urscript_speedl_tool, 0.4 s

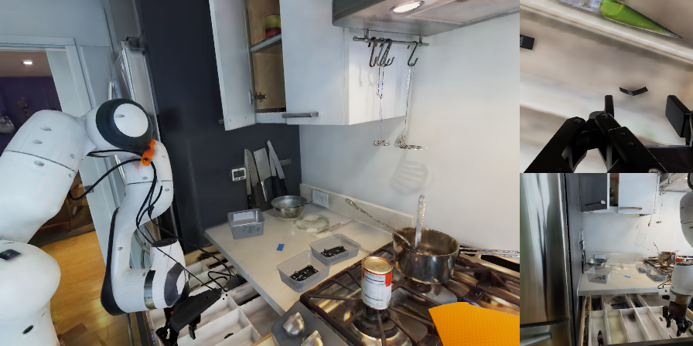R -294 675 626, 0 100 1, -65 0 -76, 54. Camera 580, -2 25 97, 100 9 0

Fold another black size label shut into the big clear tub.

speedl(in_tool([0.001, 0.001, 0.062, 0.00, 0.00, 0.01]), a=5)
rq_move(98)
